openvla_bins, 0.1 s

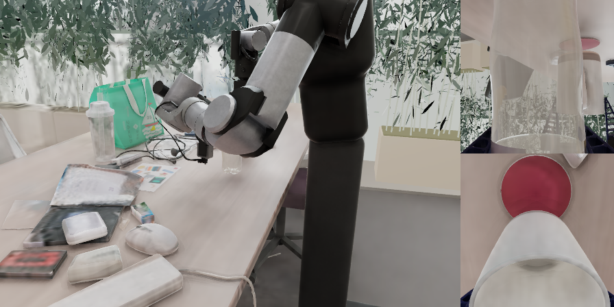R 58 -115 1368, 0 95 31, 95 10 -29, 88. L 9 -63 1162, 48 29 83, -83 -17 53, 62. Camera 450, 0 -95 -31

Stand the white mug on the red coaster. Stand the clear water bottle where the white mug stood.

129 126 133 128 128 128 115 129 125 136 128 128 128 52
